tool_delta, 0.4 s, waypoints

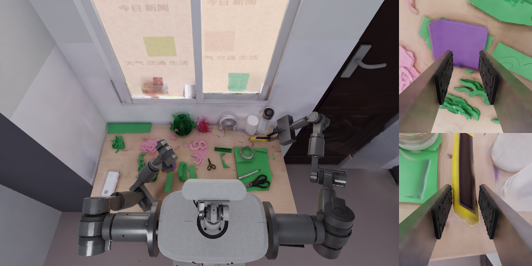R 413 1209 742, -53 84 12, 7 -9 99, 29. L -221 1189 572, -7 98 21, 32 22 -92, 28. Camera 1276, -2 84 55, 100 3 0

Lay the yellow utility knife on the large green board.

R525391506502501498471 L497498501500500500499
